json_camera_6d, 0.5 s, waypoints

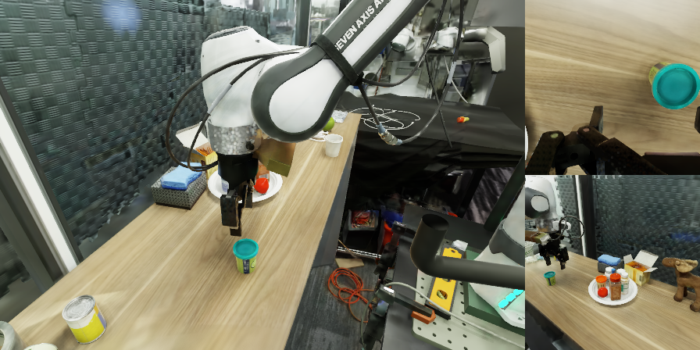R -40 92 575, 4 86 51, -20 51 -84, 80. Camera 470, 0 -85 -52
{"arm": {"position": [-0.040, 0.092, 0.575], "rotation": [0.979, 0.074, -0.191, -0.202, 0.508, -0.837], "gripper": 0.080}}

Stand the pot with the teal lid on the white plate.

{"arm": {"position": [-0.033, 0.117, 0.547], "rotation": [0.977, 0.115, -0.181, -0.214, 0.511, -0.833], "gripper": 0.081}}
